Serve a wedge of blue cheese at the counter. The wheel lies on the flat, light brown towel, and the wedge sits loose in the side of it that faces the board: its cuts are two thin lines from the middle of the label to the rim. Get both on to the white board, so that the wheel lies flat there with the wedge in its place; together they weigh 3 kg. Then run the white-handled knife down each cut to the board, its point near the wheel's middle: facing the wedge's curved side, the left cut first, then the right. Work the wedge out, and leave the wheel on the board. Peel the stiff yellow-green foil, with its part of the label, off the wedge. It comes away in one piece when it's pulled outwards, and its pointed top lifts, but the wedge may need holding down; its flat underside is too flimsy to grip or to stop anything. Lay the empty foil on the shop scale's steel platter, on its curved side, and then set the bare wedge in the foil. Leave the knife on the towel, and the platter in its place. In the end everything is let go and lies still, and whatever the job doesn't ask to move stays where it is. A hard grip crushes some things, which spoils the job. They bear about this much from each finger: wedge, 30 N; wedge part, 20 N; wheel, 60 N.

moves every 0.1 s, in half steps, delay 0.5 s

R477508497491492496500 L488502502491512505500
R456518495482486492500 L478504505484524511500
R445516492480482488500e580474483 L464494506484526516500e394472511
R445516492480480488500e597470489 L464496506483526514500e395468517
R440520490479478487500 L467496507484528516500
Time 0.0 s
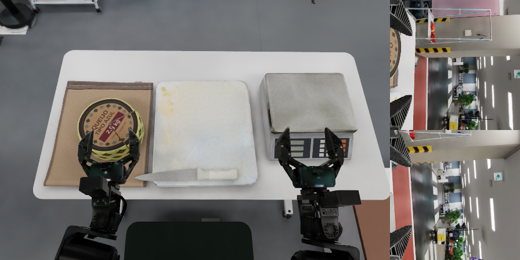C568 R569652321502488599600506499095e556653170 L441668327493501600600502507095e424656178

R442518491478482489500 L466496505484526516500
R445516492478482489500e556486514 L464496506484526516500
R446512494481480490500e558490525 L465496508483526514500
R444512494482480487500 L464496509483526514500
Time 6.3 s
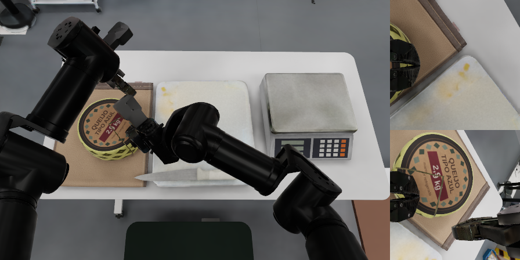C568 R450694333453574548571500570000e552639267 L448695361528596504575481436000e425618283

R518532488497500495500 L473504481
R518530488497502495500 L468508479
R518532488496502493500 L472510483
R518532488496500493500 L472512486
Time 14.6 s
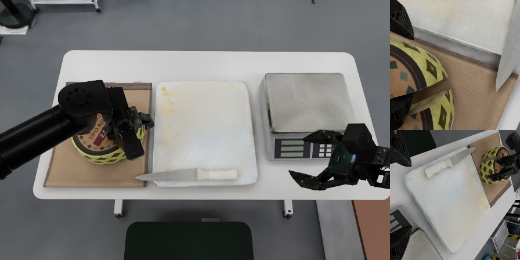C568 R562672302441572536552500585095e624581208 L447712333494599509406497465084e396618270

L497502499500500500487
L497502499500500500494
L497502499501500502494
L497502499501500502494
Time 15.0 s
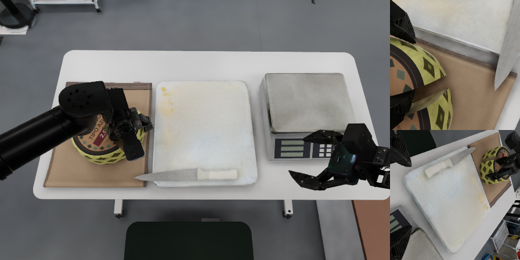C568 R562672302441572536552500585095e624581208 L447713332494599509406497465076e396619270

L499502498498500501504
hold
hold
hold
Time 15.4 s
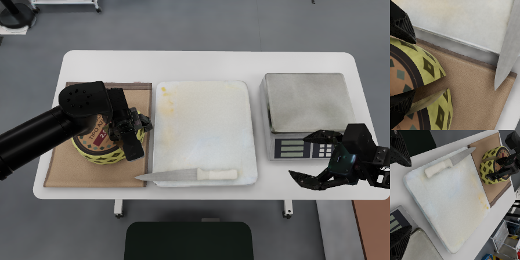C568 R562672302441572536552500585095e624581208 L447713332494599509406497466075e396619270

hold
hold
hold
hold
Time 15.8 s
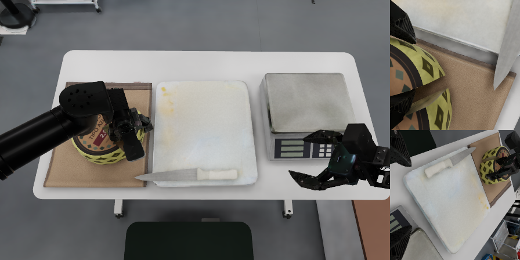C568 R562672302441572536552500585095e624581208 L447713332493599508406497466075e396619270

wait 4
L499484503
L501468502
L504438503
L506414510
L535428513508508498504
L564456503507518496504
L558476497503516496504
L562484495502516499504
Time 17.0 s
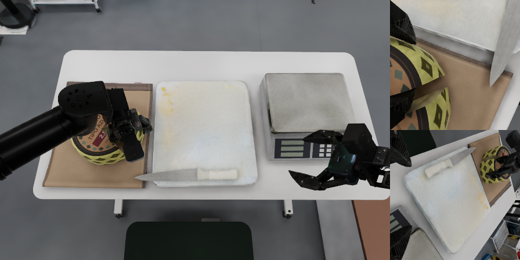C568 R562672302441572536552500585095e624581208 L447711330492600506406495466073e395618270

L570488493502520499500
L579490490503522496500
L574492493503520498500
L576492492503522498500
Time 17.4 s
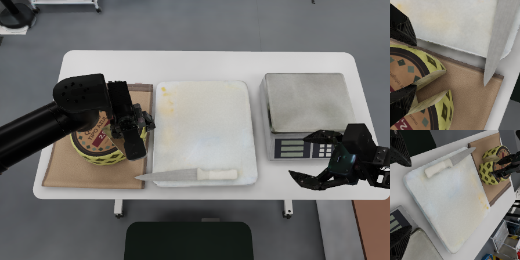C568 R562672302441572536552500585095e624581208 L453701329493599508404496472067e395616271

L576490492503522498500
L574490493503520498500e545512516
L576492492502522499500e550512516
L575496486501520497500
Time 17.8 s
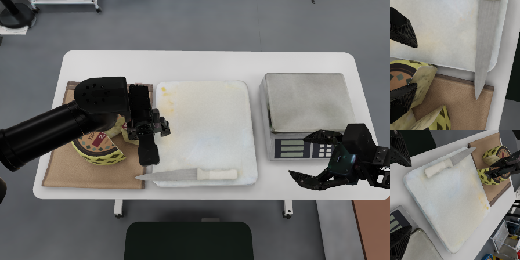C568 R562672302441572536552500585095e624581208 L465701326494599508401496485063e402617275

L574494489502520499500
L573496487502522499500
L572494490502520499500
L570494491502520499500
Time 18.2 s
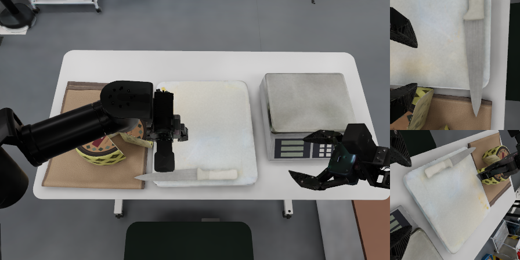C568 R562672302441572536552500585095e624581208 L480701323496599510400496500063e411618278

L573492491502520499500
L570492491502520499500
L569494491502520499500
L562498493502518499500
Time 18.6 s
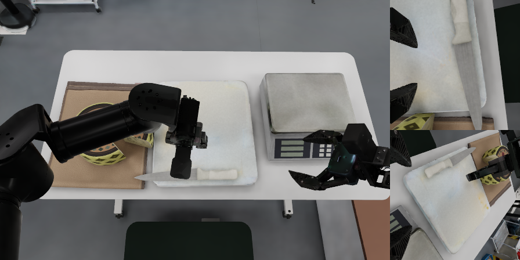C568 R562672302441572536552500585095e624581208 L494702319498599510401496515063e421619281

L554496495502516499500
L542496497502512499500
L528504501502506499500
L518512504502504499500
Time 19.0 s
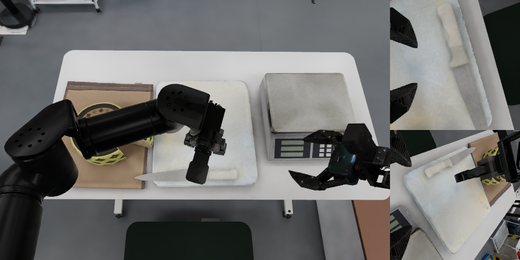C568 R562672302441572536552500585095e624581208 L508702316499599510404496529063e433619283

L513512502
L509510500
L505510502
L504510503
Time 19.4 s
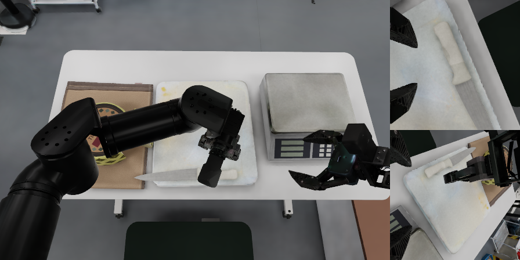C568 R562672302441572536552500585095e624581208 L518703314501599510408497539063e443618283

L504510503
L504510503
L504504503
L504498503
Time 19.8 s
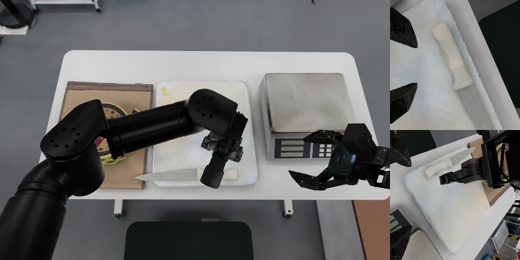C568 R562672302441572536552500585095e624581208 L519706314501599511408496540063e446618283

L505496502
L504496503
L504494503
L504494503
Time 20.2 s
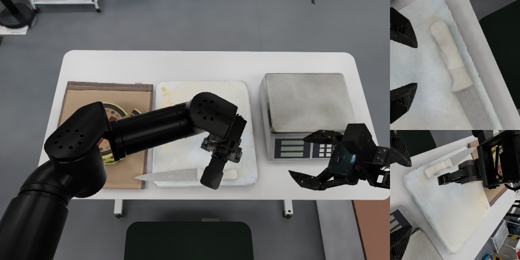C568 R562672302441572536552500585095e624581208 L519709314501599511408496540063e446619282

L504496503
L503496501
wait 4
L483460503500500500514
L467418502500500500511
L456420515502492499516
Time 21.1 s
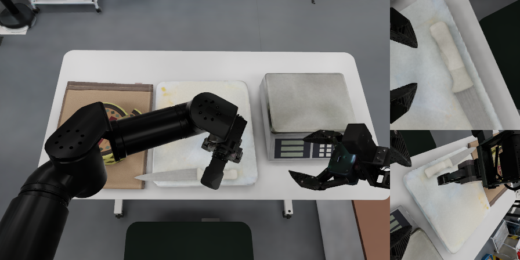C568 R562672302441572536552500585095e624581208 L520709314501599511408497540063e446619283

L450442517502484499511
L441472517500474500509
L440488520501470497505
L436500517499466498500
L434506516497464499500
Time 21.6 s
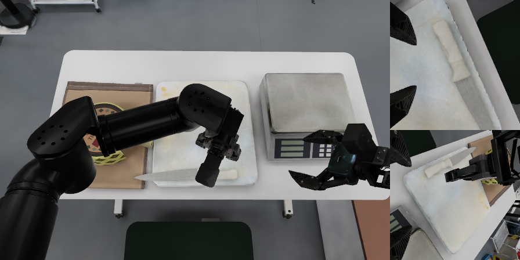C568 R562672302441572536552500585095e624581208 L515699314500599511408496539072e440617284

L434506516499464498500
L432506517500464500500
L432504517500466500505
L433504519500466500505
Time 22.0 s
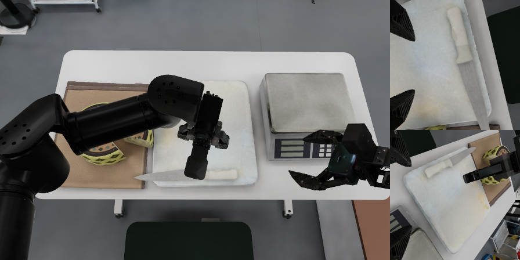C568 R562672302441572536552500585095e624581208 L503693319498599512402496521082e427616284

L431506520498464501506e455494486
L433506519497464499505e458490487
L432504522500464500505
L430502523500464500500
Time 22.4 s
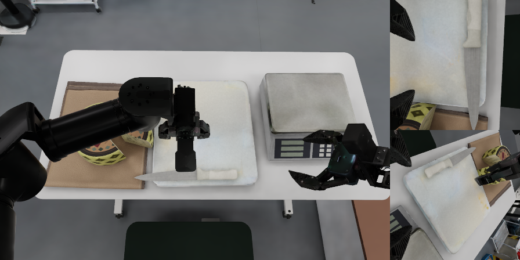C568 R562672302441572536552500585095e624581208 L489694323496599511400496495083e416618280

L438504516500468500500
L448504513500472500500
L459506509500478500500
L477504504498488501500
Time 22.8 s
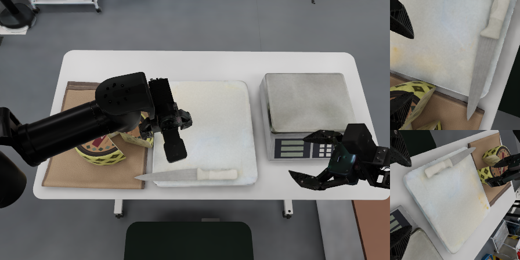C568 R562672302441572536552500585095e624581208 L475694328493599509405496469089e408617277

L480504502497490499500e491488500
L480504505499488498500e490486499
L472502511501488502500
L482502505500490500500
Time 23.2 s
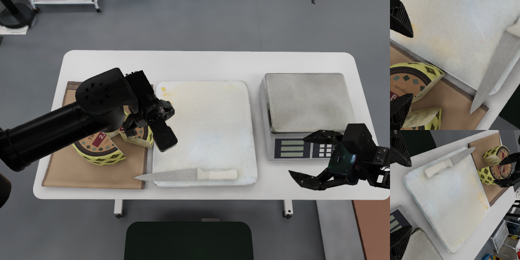C568 R562672302441572536552500585095e624581208 L463694332492599508414497449091e402617275

L484502504500492500500
L483502503498492501500
L486502503498492501500
L484504504500492500500
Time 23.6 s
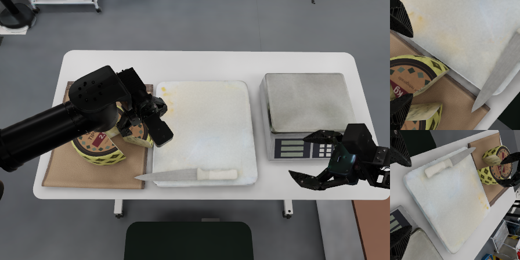C568 R562672302441572536552500585095e624581208 L459695333491599507418497442091e399616274

L489504501
L495504498e497490502
Le499490503
hold
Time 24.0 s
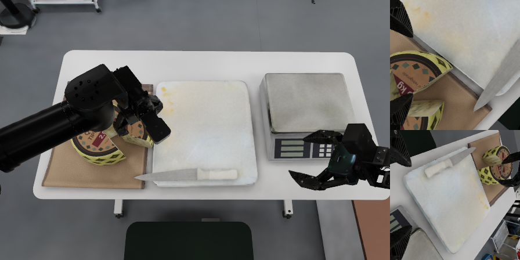C568 R562672302441572536552500585095e624581208 L456694334491599506422496438091e398615273

hold
hold
L493514499502486499500
L489524501503472496500
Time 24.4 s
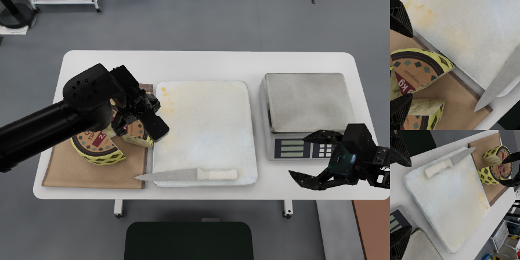C568 R562672302441572536552500585095e624581208 L455695334491599506423497436091e398615273

L488532500503470496500
L489530501503474496500
L493532499501486497500
L496530500
L496526500
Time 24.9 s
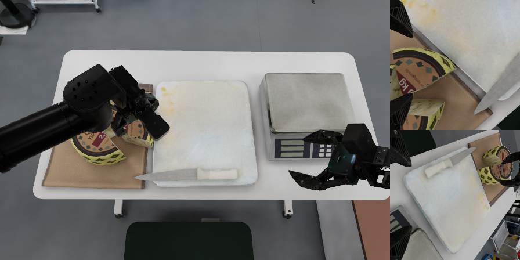C568 R562672302441572536552500585095e624581208 L454696335491599507428498430091e398615273

L499518498
L499516498
L498516501
L498518501
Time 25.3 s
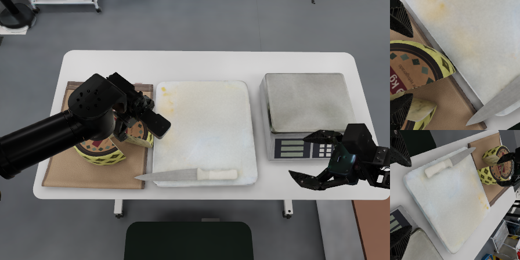C568 R562672302441572536552500585095e624581208 L452702335492599507439501421091e398618271

L498518501
L497518499
L497514499
L499508498499500503493
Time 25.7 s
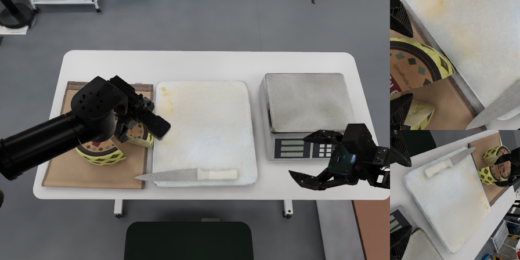C568 R562672302441572536552500585095e624581208 L451705335492599507440501420091e398620271

L500504500499500503493
L500502500500500500486
L497502499500500500486
L496502500500500500486
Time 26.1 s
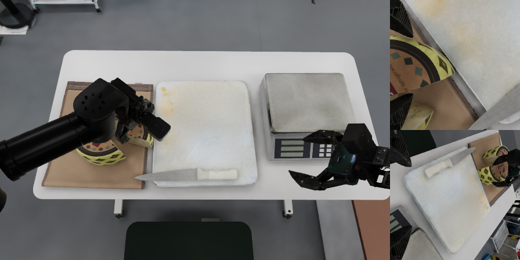C568 R562672302441572536552500585095e624581208 L451708336492599507440501420091e399621271

L496502497498500501486
L496504497498500501486
L496504497498498501493
L496504497498498501493
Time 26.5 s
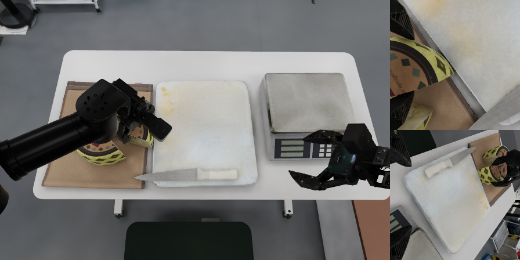C568 R562672302441572536552500585095e624581208 L452708336492599507439501421084e400621271

L496504497500500500493
L496504497
L495504496
L496504497
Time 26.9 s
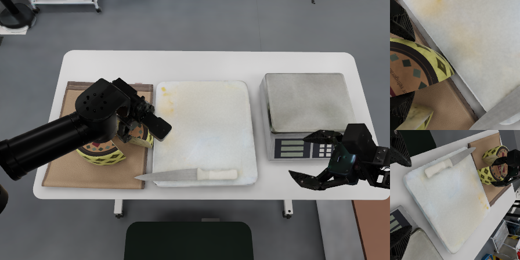C568 R562672302441572536552500585095e624581208 L452708336492599507439501421081e399621271

L496504497
L496504497
L496504497
L496504497
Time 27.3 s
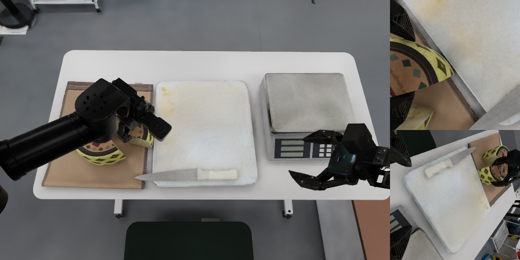C568 R562672302441572536552500585095e624581208 L452708336492599507439501421081e399621271

L496504497
L496504497
L496504497
L496502497
L496502497
L496492497
L497480495
L499466498
L509454504
L514444513
L514438517
L513454516
L511470516
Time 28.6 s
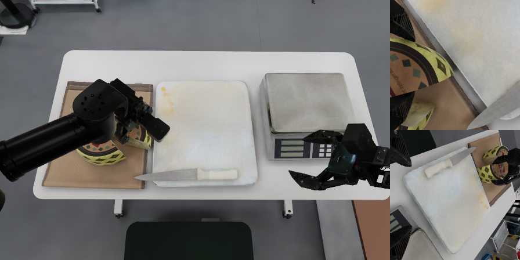C568 R562672302441572536552500585095e624581208 L450707334491599505440498420081e398620271

L511482515
L510482513
L510482513
L511482515
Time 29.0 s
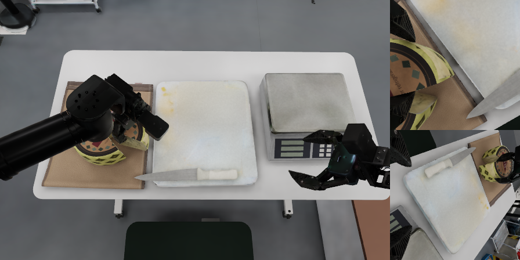C568 R562672302441572536552500585095e624581208 L450701333491599504440498420080e397618271

L509486511
L507492505502500499490
L504498500
L501504497498500501490
L501504497498500501493
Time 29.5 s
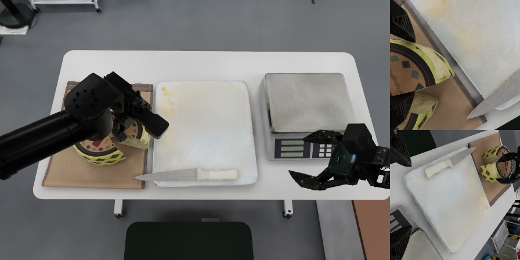C568 R562672302441572536552500585095e624581208 L450699334491599505440499420079e396617271

hold
hold
hold
hold
